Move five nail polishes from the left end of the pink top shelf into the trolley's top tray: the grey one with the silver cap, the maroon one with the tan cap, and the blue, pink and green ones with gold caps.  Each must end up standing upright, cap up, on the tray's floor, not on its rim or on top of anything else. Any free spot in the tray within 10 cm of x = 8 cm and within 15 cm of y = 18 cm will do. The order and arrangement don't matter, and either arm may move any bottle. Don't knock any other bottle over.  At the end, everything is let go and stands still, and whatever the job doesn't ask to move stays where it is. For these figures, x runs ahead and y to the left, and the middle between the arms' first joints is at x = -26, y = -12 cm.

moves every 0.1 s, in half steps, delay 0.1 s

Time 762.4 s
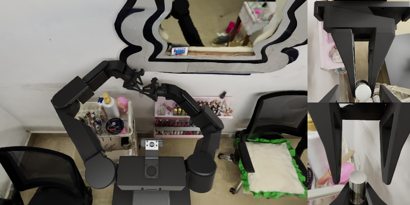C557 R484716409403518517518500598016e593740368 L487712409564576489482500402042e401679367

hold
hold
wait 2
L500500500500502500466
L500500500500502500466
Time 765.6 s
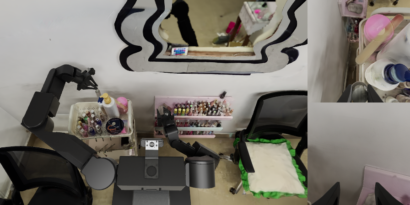C557 R515752399475513596597499526039e589778332 L421716412563577507512499401016e377681342

R521620470488564501500 L482518444e465512436
R525620472488566501500 L502510460502502500490
R533618475490568501500 L506508477
R535618488490568499500 L501498490
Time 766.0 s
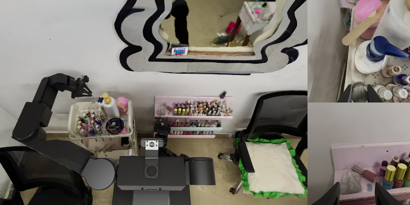C557 R521769394520514597598502480039e569791318 L416720404563577510516500401016e370683332

R534618500490566497500 L501500494
R530596523490556495500 L498502496
R530574541490546495500 L498502496
R532532556496534496500e447488545 L498502496
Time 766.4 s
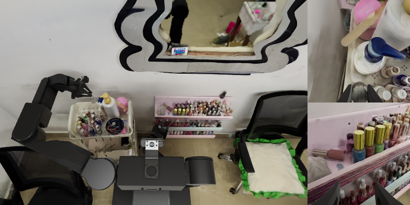C557 R528788394557518580581502441039e550794313 L417719403563577511516500401016e370683331

R532504562498524496500e458488540
R529498545496516502500
R527492545498510500500
R524488535500506500500
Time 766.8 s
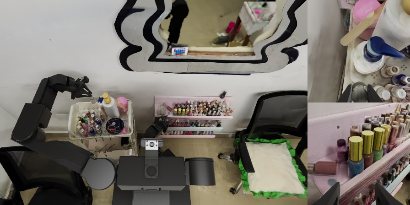C557 R534788406569517570571501430039e543792321 L416720403563577511516500401016e370684330

R517492526e491498507
R513498511e489502493
R508506499
R500504496
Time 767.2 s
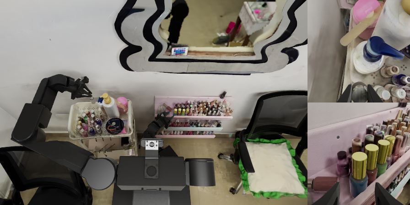C557 R536786410570517570571500429039e543791324 L416720403563577511516500401016e370684330

R501504494
R501506494
R501506494
R500506496
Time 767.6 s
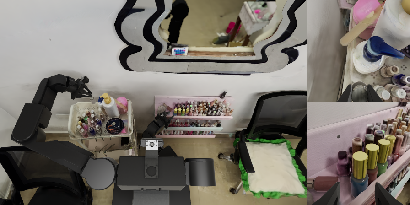C557 R536787410570517570571501429039e542791324 L416720403563577511516500401016e370684330

R500504496
hold
hold
hold
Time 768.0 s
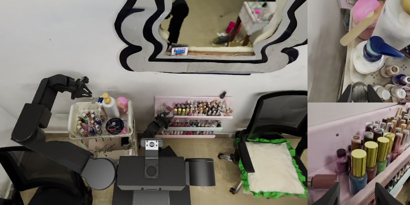C557 R536787409570518569570500429039e542791323 L416720403563577511516500401016e370684330

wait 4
R511502507500500498500 L502510500
R523504512 L506522501
R534506526 L510550499
R545500535 L510570499
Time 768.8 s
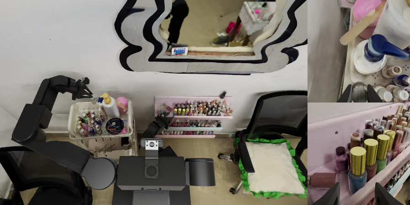C557 R538790410570520569570500429039e544791324 L417725404563577512516502401016e369687331

R538492538e520494522 L508582497
R527494533e507496513 L504580496
R518508518 L502560498
R508504515 L502544500
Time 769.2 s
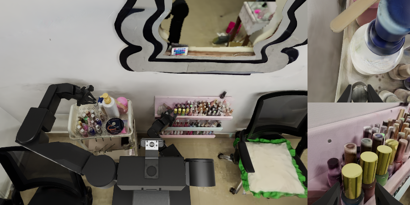C557 R544789415570517569570500429039e547791326 L418739403563577510516500401016e368693331

R501498512 L502522504
R497496510 L502510502
R497496508e488500501 L500502504
R497496508e488500501
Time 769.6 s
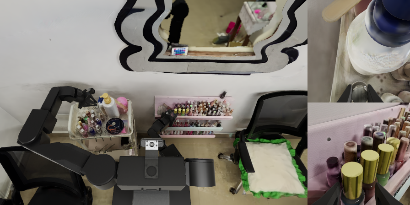C557 R544790416570517570571500429039e547791326 L418744403563577510516500401016e368696332

hold
R502498502
R502498504
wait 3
R502500504
R504500504
